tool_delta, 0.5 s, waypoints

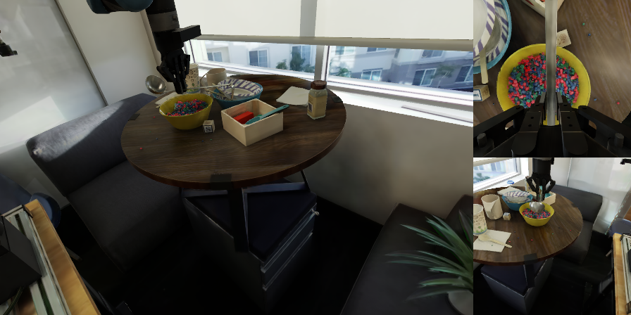R -197 229 694, -1 100 1, -42 0 -91, 12. Camera 361, -7 60 80, 99 11 0

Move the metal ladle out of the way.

R392604541502495568488
